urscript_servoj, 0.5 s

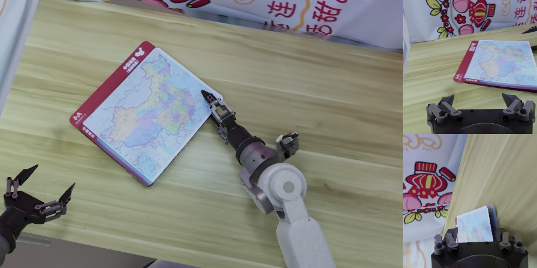R joints -51 73 1 100 112 -14 32, 546 53 37, 64 63 -44, -31 -31 -90, 66. L joints 121 -71 -72 -137 -27 29 27, 302 334 97, 80 -20 -57, -25 -97 -1, 90. Camera 175 -6 1110, 26 5 -96, 19 -98 0
servoj([-0.8960, 1.2760, 0.0160, 1.7397, 1.9611, -0.2447, 0.5525]) # right
rq_move(66) # right
servoj([2.1087, -1.2362, -1.2484, -2.3848, -0.4755, 0.5071, 0.4790]) # left
rq_move(0) # left

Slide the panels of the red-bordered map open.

servoj([-0.9368, 1.1999, 0.0428, 1.7932, 2.0062, -0.2532, 0.5420]) # right
servoj([2.1399, -1.2040, -1.2443, -2.3850, -0.5136, 0.4869, 0.4378]) # left
